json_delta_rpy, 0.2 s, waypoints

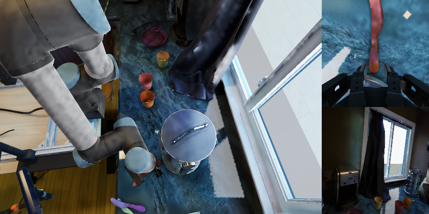R 338 -342 54, 15 11 -98, -59 81 0, 34. Camera 365 -475 892, 3 45 -89, 100 -7 -1

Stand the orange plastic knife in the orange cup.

{"arm": {"position": {"x": 4.5, "y": -1.5, "z": -3.6}, "rotation": {"roll": -0.2, "pitch": 0.1, "yaw": 0.9}}}
